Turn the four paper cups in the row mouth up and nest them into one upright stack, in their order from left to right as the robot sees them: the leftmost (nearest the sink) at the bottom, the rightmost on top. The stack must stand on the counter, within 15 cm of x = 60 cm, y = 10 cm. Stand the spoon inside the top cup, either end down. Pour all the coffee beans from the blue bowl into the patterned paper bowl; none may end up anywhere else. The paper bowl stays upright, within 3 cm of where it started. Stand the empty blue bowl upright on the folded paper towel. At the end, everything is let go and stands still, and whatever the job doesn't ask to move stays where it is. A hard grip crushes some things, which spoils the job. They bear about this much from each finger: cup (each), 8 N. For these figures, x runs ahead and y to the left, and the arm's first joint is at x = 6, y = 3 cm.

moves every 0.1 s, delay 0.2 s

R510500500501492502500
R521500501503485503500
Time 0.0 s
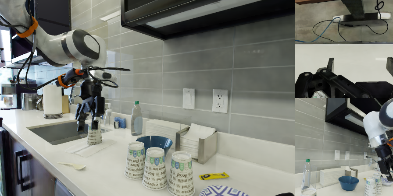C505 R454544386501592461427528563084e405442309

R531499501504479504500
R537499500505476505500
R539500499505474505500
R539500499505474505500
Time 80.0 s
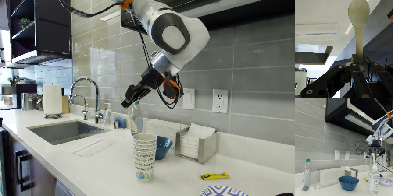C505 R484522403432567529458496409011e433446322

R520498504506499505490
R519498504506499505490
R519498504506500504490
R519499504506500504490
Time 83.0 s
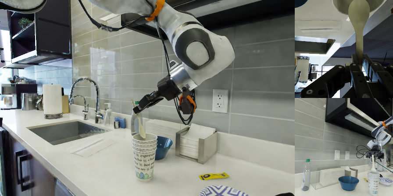C505 R493530402425557534458499409011e445452328

R506534498
R506531498500499497490
R506527498500499497490
R505523497499499497490
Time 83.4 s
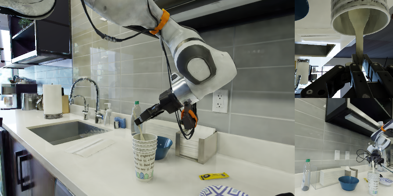C505 R494538401425557534458499409011e447454330

R504521497
R504519498
R503519498
R503519498
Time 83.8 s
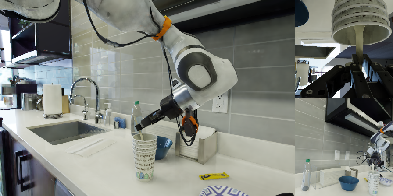C505 R495542401425557534458499409011e449455331

R503520498
R503518497
R503515498
R503512498
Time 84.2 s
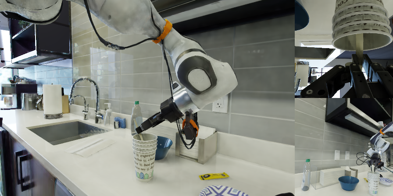C505 R495545401425557534458499409011e450456332

R503511498
R503510498
R503510498
R502508498
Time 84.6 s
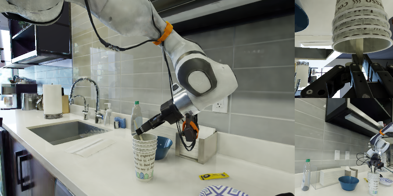C505 R495546401425557534458499409011e450456332

R500506499
R500503499
hold
hold
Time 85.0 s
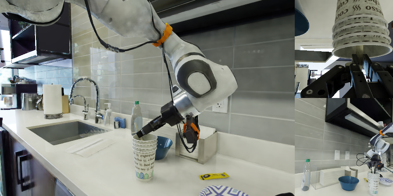C505 R496548400426559533459499409011e450456332

hold
hold
R505487498500500500529
R510474495500500500529
R513459498499503497528
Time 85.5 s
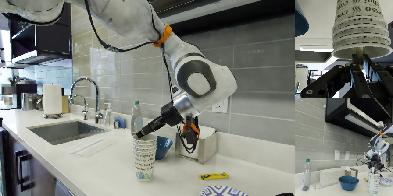C505 R496548400426559533459499409011e450456332

R514446501497507494519
R506451509494511490510
R497462515491515487500
R490476521490517485500
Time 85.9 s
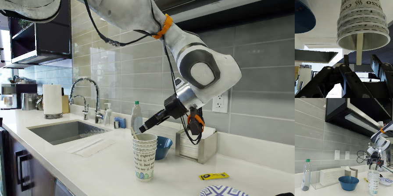C505 R501539401431563536454501411040e447453329

R482488524490518484500
R479493524490519484500
R478495522491520484500
R479494520491520484500
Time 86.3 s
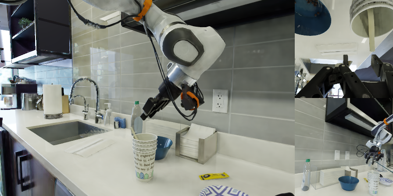C505 R501533408448576539443503418040e437448325

R480493518491520484500
R481493518492520484500
R483493519492520484500
R484494519492521484500
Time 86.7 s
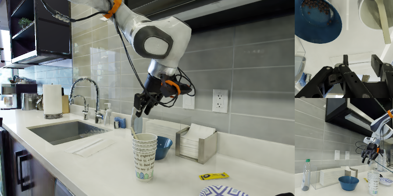C505 R497533416470587539430508429040e426444319

R485494519492521485500
R485495519493521485500
R486495519493521484500
R488498520493521484500
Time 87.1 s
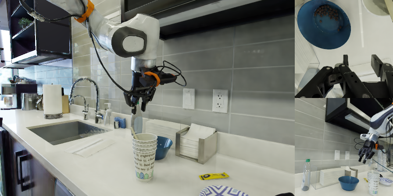C505 R493531424496594534420517443040e418442316

R488499520493521484500
R490505521494521484500
R492510522494521484500
R497525520495519487500
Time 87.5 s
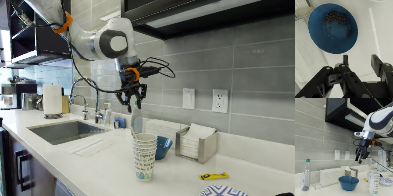C505 R489531431520595524415529456040e415442317

R501537518496517490500
R505540515498514493500
R509544511499510496500
R510546508501507499500
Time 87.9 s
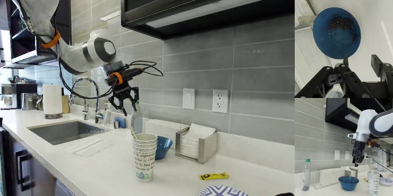C505 R485539436536592515415539465040e416443322

R510545505501506500500
R509535502501505501500
R507530501501505501500
R507525501502504500500
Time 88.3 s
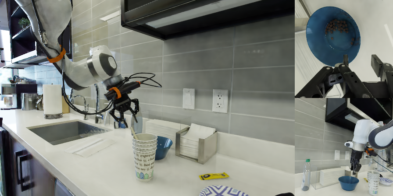C505 R487552438538592513414540467040e421445328

R506522501502504500500
R506521500502504500500
R506518499501504500500
R507515499501504500500
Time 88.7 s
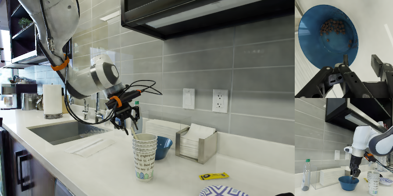C505 R487559438538592513414540467040e425446331

R507512499501504500500
R507511499501505501500
R507511498501505500500
R508511499501504500500
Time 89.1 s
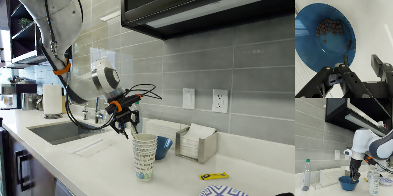C505 R487562438538592513414540467040e426447333

R508509499502504500500
R507506499502504500500
R507504498501504500500
R506502498501504500500
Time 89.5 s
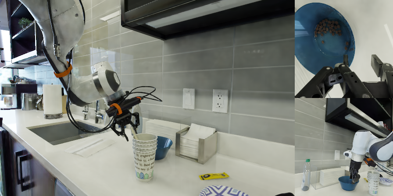C505 R487565438538592513414540467040e427447334

R506502498501505500500
R506502498501505500500
R506502498501504500500
R504501499
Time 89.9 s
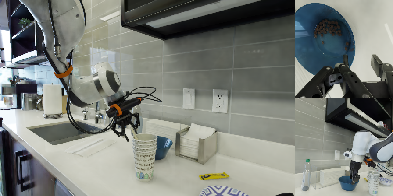C505 R488565438538592513414540469040e428448334

hold
hold
R499499502
R499499502
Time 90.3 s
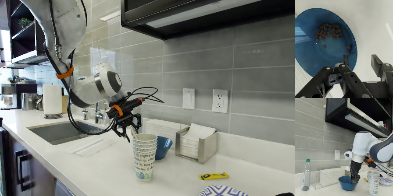C505 R489566437538592513413540471040e428448334

hold
hold
hold
hold
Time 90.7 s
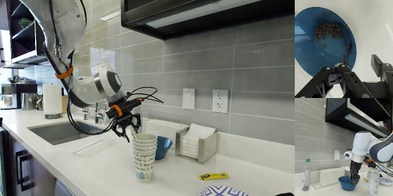C505 R488565438538592513413540472040e428448334

R505509502
R508516503
R510522504
R508519504
R507517505
R506514505
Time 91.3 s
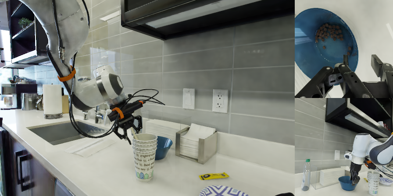C505 R491570438538591513413540471040e430449336

R506512504
R505511504
R505510503
R504510504
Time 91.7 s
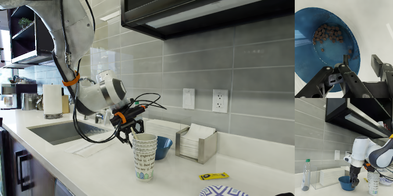C505 R492574438538592513413540471040e433451338

R504510504
R504508503
R503505503
R502503502
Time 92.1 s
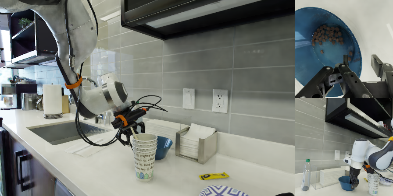C505 R493576439538592513413540471040e434452340

R501501502
hold
hold
R500501501500500500460
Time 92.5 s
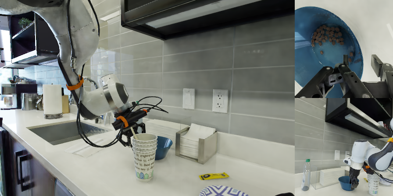C505 R494577439538592513413540471040e435452340

R500501501500500500460
R500501501500500500463
R500500500500500500473
R500500500500500500482
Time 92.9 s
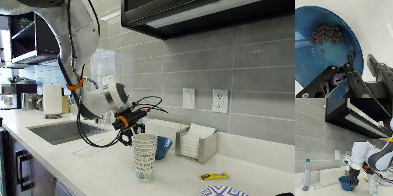C505 R494577439538592513413540471018e435452341

R500500500500500500491
hold
hold
hold
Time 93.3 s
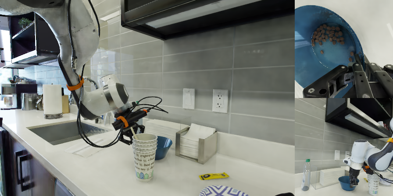C505 R494577440538592513413540471003e434452340

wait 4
R487482498500502500497
R475465496500505500497
R461463494500507500497
R452464488499510500497
R446472482498511500497
R456482479497509500497
R457486476497509501497
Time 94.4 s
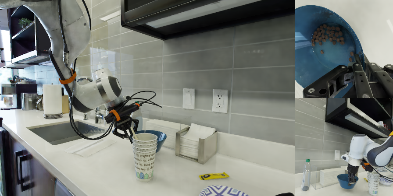C505 R483569442539591512411541478003e429450338

R457487475498510501497
R454486474498511501497
R461486476498509500497
R460486472498510500497
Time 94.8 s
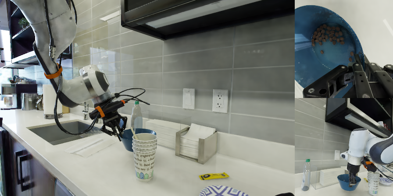C505 R473567440539592509410540484003e424447335

R459486468498511500497
R456487464498512500497
R464488468498510500497
R466489463498510499497
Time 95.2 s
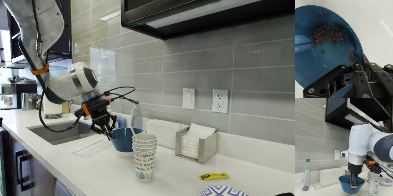C505 R460565436539592505408539494003e418445331

R467490457498511499497
R465491452498512500497
R471491457498510499497
R475491452498510500497
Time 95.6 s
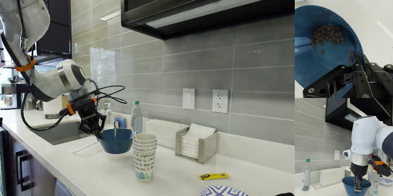C505 R451564431539592501408539501003e414444327

R479491447498511500497
R479491441498513500497
R484491449499510500497
R488490447499510500497
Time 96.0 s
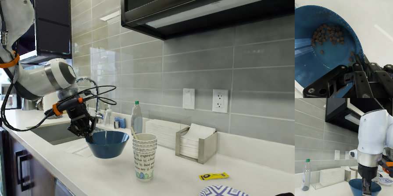C505 R443563420538593496408538512003e409442319

R493490443500511501497
R496490437499512502497
R498490446500510501497
R503489446500509502497
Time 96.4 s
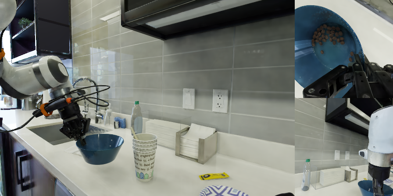C505 R441563408535593493409536521003e404442310

R508488445501510504497
R511488441501511505497
R509489451501507505497
R512488453501507506497
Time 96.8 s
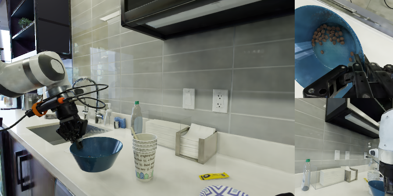C505 R444561396532594490411533532003e399443299

R516488454502507507497
R521487452503508509497
R517489459502506507497
R521489461503506508497
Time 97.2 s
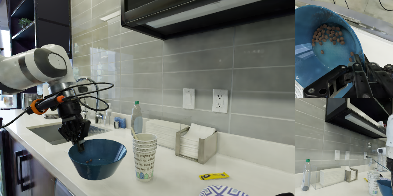C505 R450558386526596490413528541003e397445290

R523488463504506509497
R528488462504507510497
R522489468503505509497
R523489472504505509497
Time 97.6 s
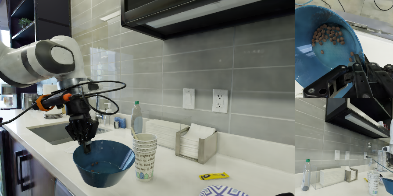C505 R457556379519598491415521548003e395446284

R525489476504505509497
R531487476505506510497
R526488481504505509497
R529487485504505509497
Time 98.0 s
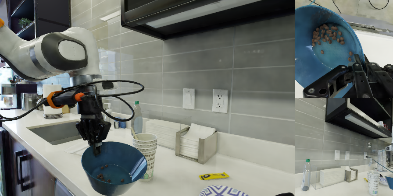C505 R468553371511599496418511556003e395447282

R532488489504505510497
R538488491505506511497
R531491493503504509497
R533491496503505509497
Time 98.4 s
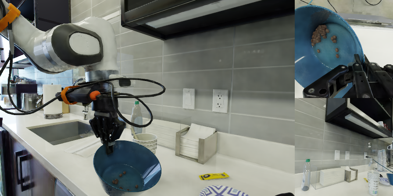C505 R479550367504600501422502563003e398446283

R535491499504505510497
R540490501505506511497
R533492501504504509497
R535492504505504509497
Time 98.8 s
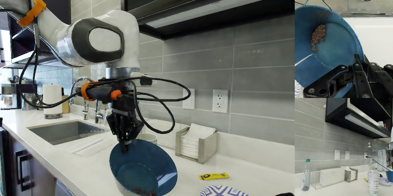C505 R490548366498600506427494568003e404444289

R536493508506504509497
R540492511507505510497
R532493510505504508497
R533493514506504508497
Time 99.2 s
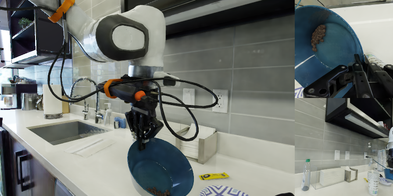C505 R502547367493599513433486573003e411442296

R534494519507504509497
R538493523508505509497
R531494519507503508497
R533494521507503508497
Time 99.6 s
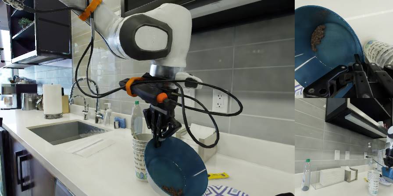C505 R511546370489598518439479577003e418442303

R534494524508503508497
R536493527509504508497
R531494523508503507497
R528495521507502506497
